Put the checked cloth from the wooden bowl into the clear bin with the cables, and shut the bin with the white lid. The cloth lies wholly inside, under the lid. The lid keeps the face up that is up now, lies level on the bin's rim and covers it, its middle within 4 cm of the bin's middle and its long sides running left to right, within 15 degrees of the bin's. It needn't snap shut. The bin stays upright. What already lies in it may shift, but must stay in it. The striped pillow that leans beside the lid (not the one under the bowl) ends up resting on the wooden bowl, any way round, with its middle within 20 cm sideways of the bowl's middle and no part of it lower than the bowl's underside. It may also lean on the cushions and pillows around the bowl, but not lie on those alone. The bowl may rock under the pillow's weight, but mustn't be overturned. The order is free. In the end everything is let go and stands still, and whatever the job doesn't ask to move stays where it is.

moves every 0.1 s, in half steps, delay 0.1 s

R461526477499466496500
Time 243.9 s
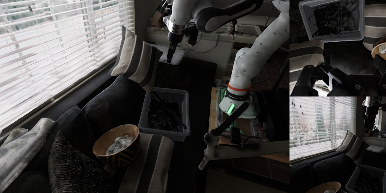C537 R536601469493595530469526409088e660528459

R423550454498432494500
R393572439499406490500
R381584435498394488500
R377586436500388487500
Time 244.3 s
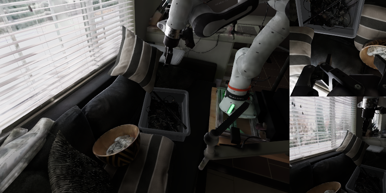C537 R527607463486596526499526403088e654527461

R374580439498386488500
R372576440500386487500
R369576438501386489500
R369582437503384491500
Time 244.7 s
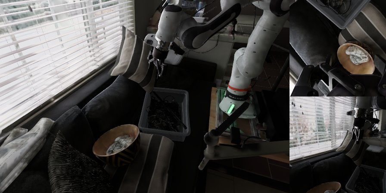C537 R511620453480597515553523418088e637527466

R369590437503384491500
R369600437508384491500
R369608438509384495500
R371620438511384496500
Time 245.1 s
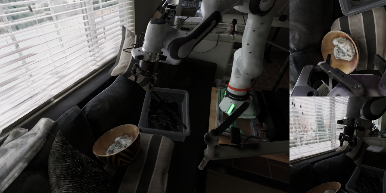C537 R495634444480598505590520462088e617531470

R375628437512384498500
R380636439515386501500
R383640440516388503500
R390644444517388507500
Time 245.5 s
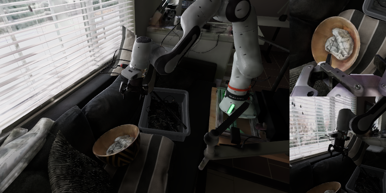C537 R481654436481598501596519520088e596542473

R395646447520390508500
R399648450518392511500
R399648450518392511500
R399648450518396511500
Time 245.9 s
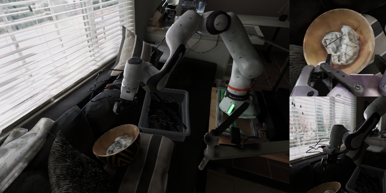C537 R470676430479598499570516570088e579559474

R399648452518398511500
R420604462512428511500
R439560474505458509500
R457520485503480508500
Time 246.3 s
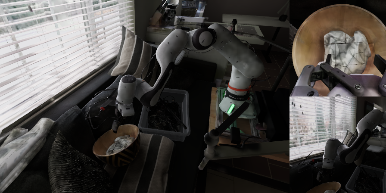C537 R461696424477597497532510594088e569577473

R468494492502490506500
R475486496502494506500
R484488495
R491496497
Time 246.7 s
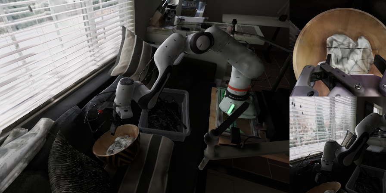C537 R456697423475597496527511596088e567582472

hold
R501506502
R501506504
R501504504
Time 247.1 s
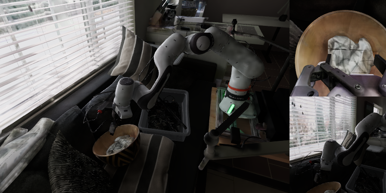C537 R456697423474596496525511596088e567582472

hold
hold
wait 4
R504528501
R508558499
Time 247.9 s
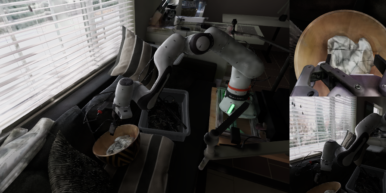C537 R456697423474597496525510596088e566583472

R508568497503500501500
R506584492
R501590485502500506500
R497576484500502506500
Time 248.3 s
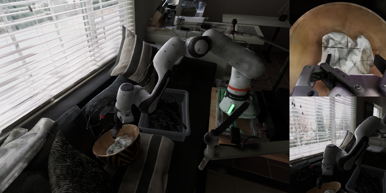C537 R458707424476597499524507597088e565587471

R494580483500502506500
R492578484499504509500
R491570486499504509500
R491566486498504507500
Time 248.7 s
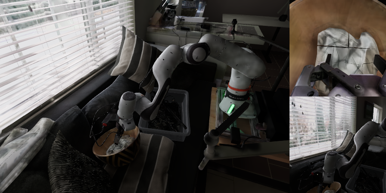C537 R460719423476597500523505597088e564595468

R491556486498504507500
R487546487496504508500
R488538489496504508500
R488524489496504506500
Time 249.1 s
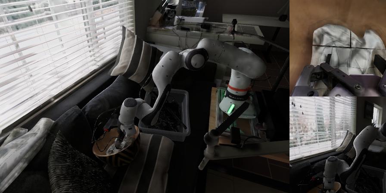C537 R460728423475597501523505597088e563601466

R488520489496504506500
R488518489496504506500
R490520489496502506500
R492522490496502506500
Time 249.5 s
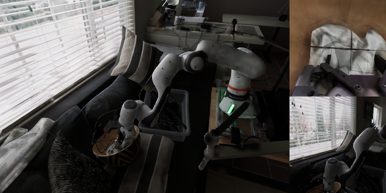C537 R460730423475597501523505597088e563604466

R494526489496502506500
R495524491497502505500
R497522491497502505460
R499520492497502503460
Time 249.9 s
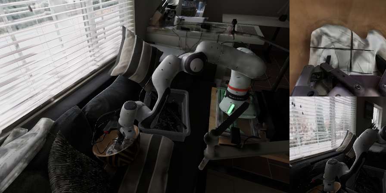C537 R459732422474597501523506597087e563606466

R502520493497502503460
R506522498499502503460
R508524497498502501460
R507522496498502501460
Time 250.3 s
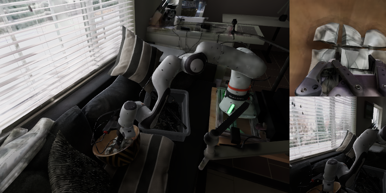C537 R458731422473596501523506597051e563606465

R506518494498502501460
R511522496497502499463
R513522496497504499466
R512522498497504499466
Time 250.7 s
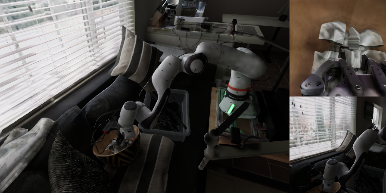C537 R457731422472596500523506597034e563607465

R512522498497502499466
R511522496
R511522496
R511522496
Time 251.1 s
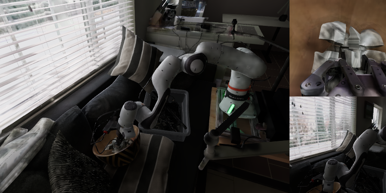C537 R457731422472596500523506597034e563607465

R511522496
R513522496
R513522496
R513522496
R513522496
R513522496
R513522496
R513522496
R513522496
R513522496
R513522496
R513522496
R513522496
R513522496
R515496495
R515470495
R520438496497504497490
R524408496496506495490
R530370501496508493490
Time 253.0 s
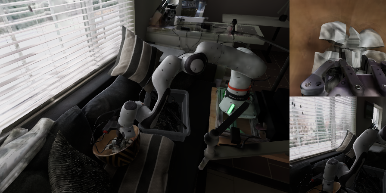C537 R457730422471596500524507597034e563605465

R537342509494512489490
R548324518493516485490
R550362517493512485490
R558364516494512483490
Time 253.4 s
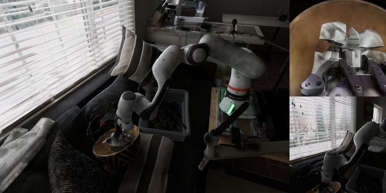C537 R456713422472596499529509595034e564593468

R564364514492514484490
R566350514492516482490
R565334516492516482490
R558370514495512485490
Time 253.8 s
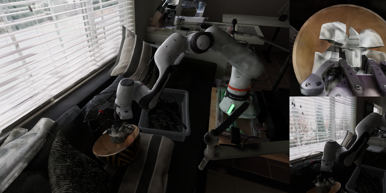C537 R459696423478597497536511593034e568580473

R559368514496510487490
R556410509496506489490
R550440504497504491490
R543464502497500492490
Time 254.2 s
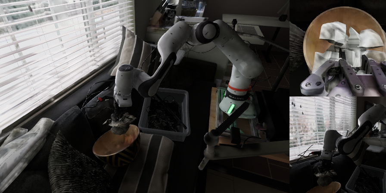C537 R462680425481598496542512590034e572570476

R538476500498500494490
R534480499498500494490
R529476499
R525474500
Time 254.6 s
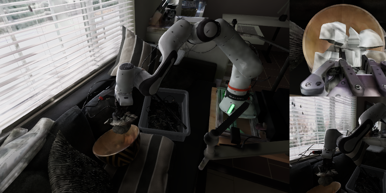C537 R464679425483598495542512590034e573568477

R520480502
R514488504
R507496502
hold
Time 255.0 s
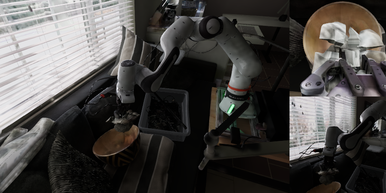C537 R467676425484599495543511590033e575565477

R496506499
R493506498
R493504498
R493504498
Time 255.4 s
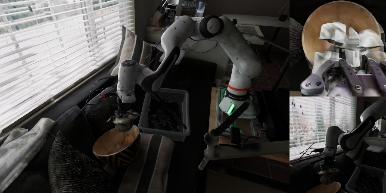C537 R468676426484599496542511590033e575564477

R492504496
R492504496
R492504496
R492504496
R492502496
R492502496
R493500498
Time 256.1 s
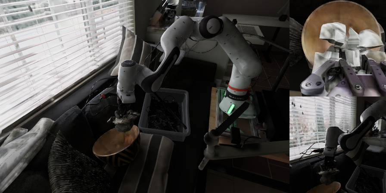C537 R468677426484599495542511590033e575565477

R495500497
R497500497
hold
hold
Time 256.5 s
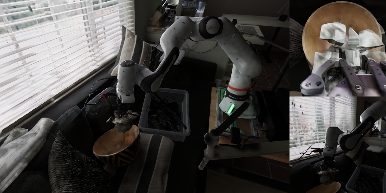C537 R467677426484599495542511590033e575565477

hold
hold
hold
hold
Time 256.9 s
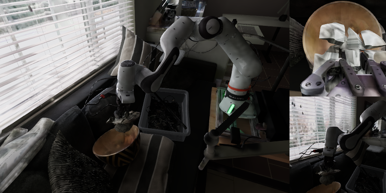C537 R467677425484599495542512590033e575565477

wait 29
R511498513499502498490
R522498526499504498490
R551496563497512492490
R581494597496518489490
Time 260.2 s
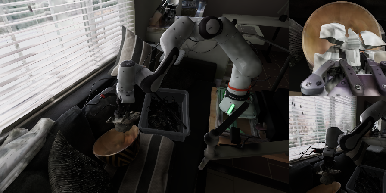C537 R467677427484599495543511590032e575565478

R610492625495524485490
R630486640494526483490
R643484642494528483490
R650482637494526483490
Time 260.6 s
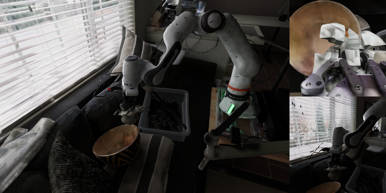C537 R477678445490599496554509584032e581558486

R650486633494526483490
R651488628494524483490
R645504624494526483490
R641516619492528484490
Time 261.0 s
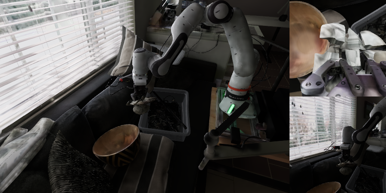C537 R494677467499600494567505574032e592549494

R631542608489532485490
R622562598487534486490
R605588581483538487490
R591606569482538489490
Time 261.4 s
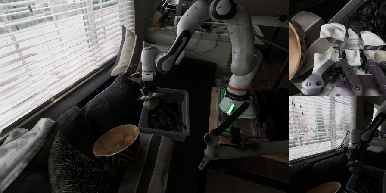C537 R511684486506599490579501561032e599546500

R570626544480540490490
R556638528478540491490
R540648512477542493490
R528652503477542493490
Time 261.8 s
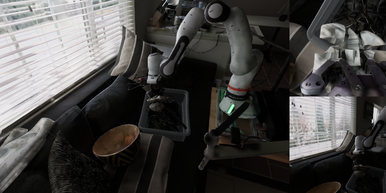C537 R522702497508598482590500545032e597553509

R520652502477542493490
R511652502477542493490
R506648506475540496490
R505644509476540498490
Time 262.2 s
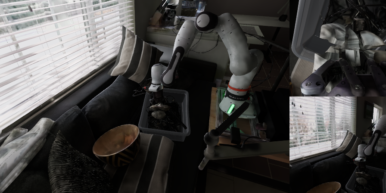C537 R528724500508596473597499526032e591568519

R506636511478536497490
R507628515478534499490
R505618515480530498490
R503610516481526500490
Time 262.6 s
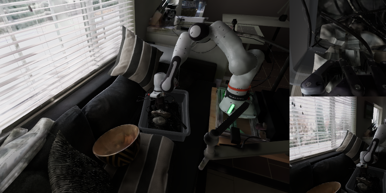C537 R532744504506593464599498510032e589586528

R503602516481522500490
R503598516480520503490
R498568507484514503528
R494540496487508504528
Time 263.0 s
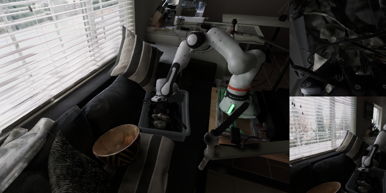C537 R535759509503591459600496499032e591600534

R490520482489504504528
R489508474488500502520
R487498475491500503511
R489494479491500503500
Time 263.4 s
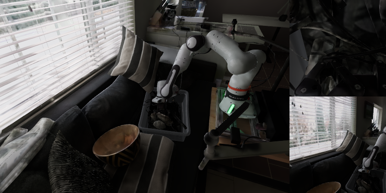C537 R535763510501590457600497496059e593605535

R492494482492500503500
R498494488494500500500
R503498495
hold
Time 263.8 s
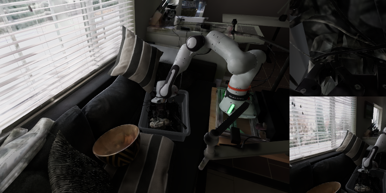C537 R533762507500589455600498496060e593606536

hold
hold
hold
hold
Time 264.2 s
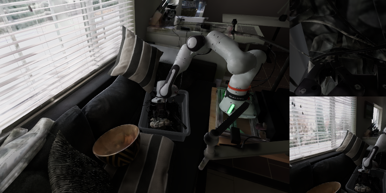C537 R534762508500589454600498496060e594606536

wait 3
R507452502493508492506
R512404504484518484506
R518358509477526476511
R527326516476530472506
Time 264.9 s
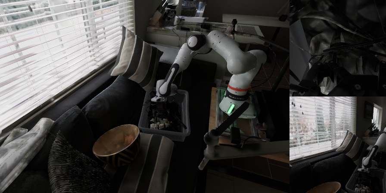C537 R533758506501586449599494492067e596604537

R539312516475530470510
R546312510476530468506
R547318514473536469510
R545326521471542472505
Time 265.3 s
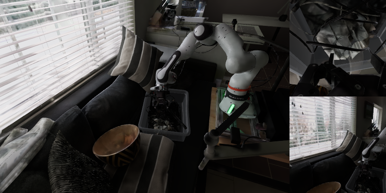C537 R534733509502576435596480479079e605590541

R537346549466556480507
R529366575462568487500
R521400599461580498500
R512430612460586505500
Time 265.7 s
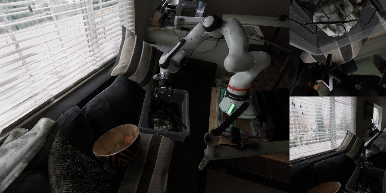C537 R535710518487563423585468459087e619579544

R505454614461588511500
R493470612461588517500
R481484614463588521500
R474494618463588521500
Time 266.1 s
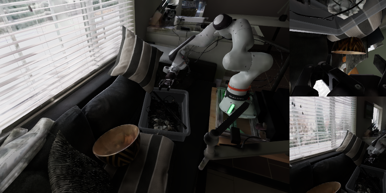C537 R535701537448544427563461432087e639582549

R471510622465582522500
R470524624467576522500
R469546620474562522500
R467564615479550520500
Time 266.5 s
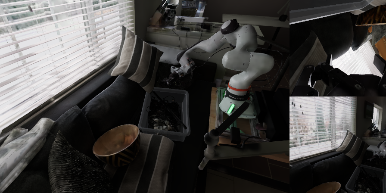C537 R533700556418525448537454419087e655595552

R469582601484536516500
R467592591488528515500
R474570560492516509500
R482548534496508506500e473554501
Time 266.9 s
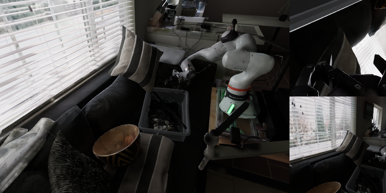C537 R530709571408513464525450417087e659611552

R487528511
R492516501
R497512497501496496500
R500514494500496494500
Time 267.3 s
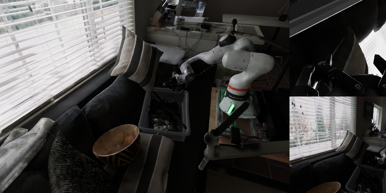C537 R528712574406509467524450417087e657618552

R504514492500496494500
R506510492501496496500
R506506494
R507504496
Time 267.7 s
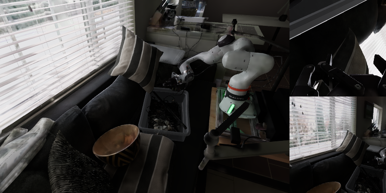C537 R527713574406510466525450417087e656618552

R505502496
hold
hold
hold
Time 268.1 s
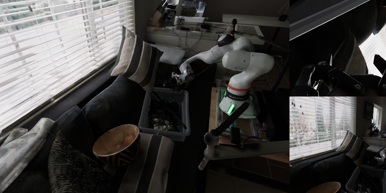C537 R528713574407511466525450417087e655617552

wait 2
R480498490494492506500
R458496482487486513500
R440500480484480516500
R427506483485480518500e405562494
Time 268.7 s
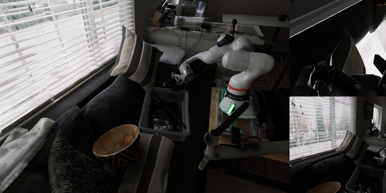C537 R526711572408506462530448420087e652618552

R428516482489482516500e404564490
R434520484490486514500
R452520495493494511500
R461514498492498509500
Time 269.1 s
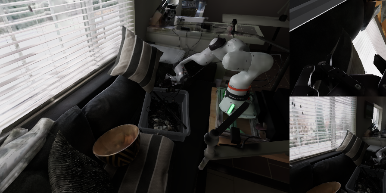C537 R516711567412499452542447426087e641623552

R470510499492500509500e456534488
R473508496492500509500e454526488
R478510499494500508500
R477510495498500507500
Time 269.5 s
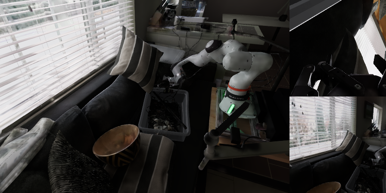C537 R513711566413494451544445429087e635625551

R479510494500500506500
R481510494498500507500e467516490
R483512493498500507500e463518489
R482514491498500507500
